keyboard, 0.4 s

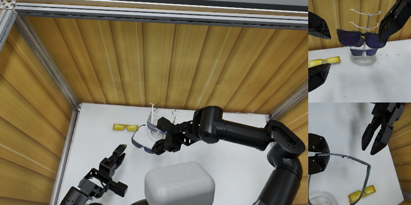R 12 1078 289, -61 79 -8, 18 24 95, 4. L -125 1103 295, 46 51 73, -18 86 -48, 53. Camera 1270, 1 89 45, 100 -1 0

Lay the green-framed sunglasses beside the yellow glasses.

R> a6 f3 s2 k3 j1 x4 L> d4 r4 s5 i2 e1
